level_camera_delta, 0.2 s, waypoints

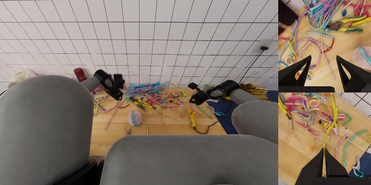R 375 507 408, -24 91 35, 83 0 55, 4. L -169 502 453, 16 95 26, 78 4 -62, 74. Base. Camera 631, 0 71 70, 100 1 0

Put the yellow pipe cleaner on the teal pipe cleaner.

R533498498501506499496 L505504499497510502501 B500500500
